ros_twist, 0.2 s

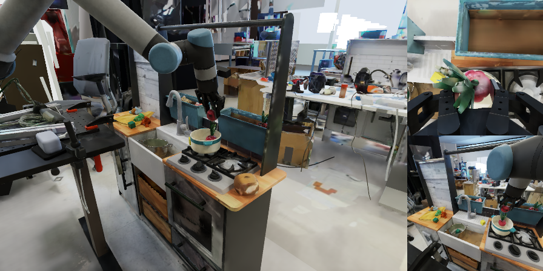R 722 -315 186, 31 13 -94, 10 -99 -11, 43. Camera 154 -957 451, 58 71 -39, 77 -63 0

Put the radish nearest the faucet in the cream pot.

twist: {linear: {x: -0.070, y: 0.006, z: -0.044}, angular: {x: -0.13, y: 0.15, z: -0.07}}
gripper: {position: 0.003}
